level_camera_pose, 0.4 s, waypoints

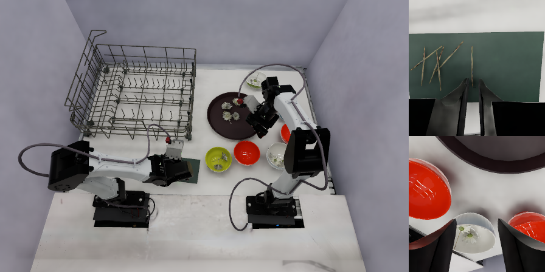R 268 859 482, -13 99 8, 62 2 79, 57. L -105 933 337, 8 75 65, 99 2 -14, 13. Camera 976, 2 88 47, 100 -2 0
R567715370487599508562502579057 L474733334508575565599502486013

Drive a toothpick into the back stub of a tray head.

R545724405470594518554501584057 L474733334508576565599501486013
